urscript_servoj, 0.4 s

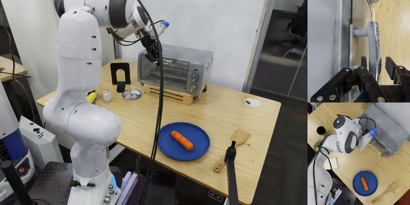R joints -21 12 14 -109 -36 124 -57, 618 -181 237, 7 -46 -89, -92 33 -23, 37. Camera -505 -272 736, 82 9 -56, 11 -99 0
servoj([-0.3690, 0.2100, 0.2444, -1.8973, -0.6203, 2.1606, -0.9919])
rq_move(147)

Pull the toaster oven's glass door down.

servoj([-0.3808, -0.0587, 0.2204, -2.3799, -1.0233, 2.5467, -0.4746])
rq_move(149)
